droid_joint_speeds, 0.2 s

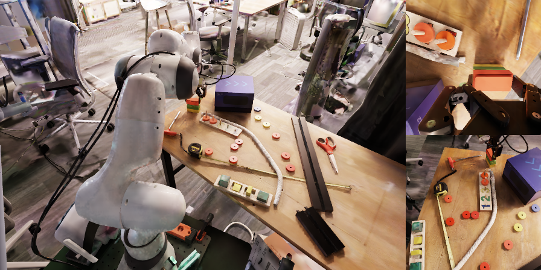R joints 19 44 2 -77 -1 120 7, 690 251 64, -3 -1 -100, -24 97 0, 64. Camera -183 -295 781, 64 36 -68, 48 -88 -1

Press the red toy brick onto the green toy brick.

[0.00, 0.00, 0.00, 0.00, 0.00, -0.01, 0.00, 0.72]
